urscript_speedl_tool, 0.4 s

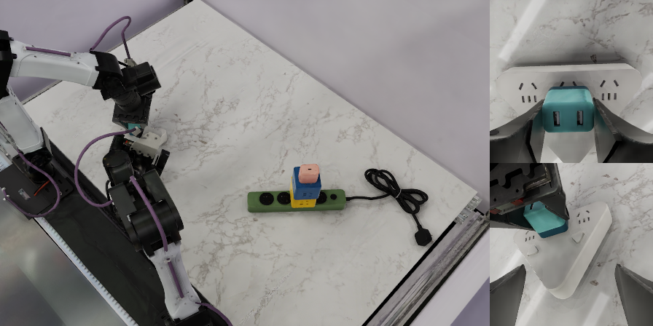R -269 1096 780, 9 23 97, 91 37 -17, 86. L -290 1109 875, 4 92 39, 99 0 -12, 42. Camera 1175, 0 83 56, 100 0 0

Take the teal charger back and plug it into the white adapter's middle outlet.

speedl(in_tool([0.000, 0.000, 0.000, 0.00, 0.00, 0.00]), a=5) # right
rq_move(0) # right
speedl(in_tool([0.049, 0.034, -0.020, -0.16, 0.19, -0.10]), a=5) # left
rq_move(255) # left
